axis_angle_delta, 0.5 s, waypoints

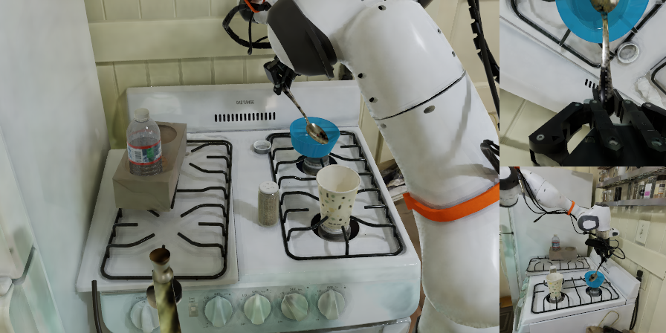R 730 34 171, 25 10 -96, -41 91 -1, 22. Camera -389 393 759, 80 -20 -57, -24 -97 0

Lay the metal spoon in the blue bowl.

position: 0.5 0.0 -2.6; rotation: 0.40 0.20 -0.89 1.2; gripper: 0.0
